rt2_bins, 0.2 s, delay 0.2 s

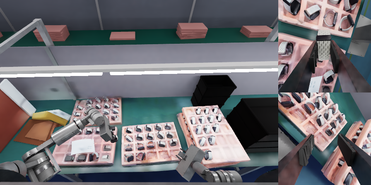R 352 -249 251, 60 15 -79, 69 -60 41, 42. L 493 200 181, -8 -30 -95, -94 -29 17, 19. Base. Camera 60 2 1116, 69 0 -73, 0 -100 0

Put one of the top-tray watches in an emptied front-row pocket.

0 128 95 132 139 152 89 142 138 142 115 135 117 107 238 128 128 128
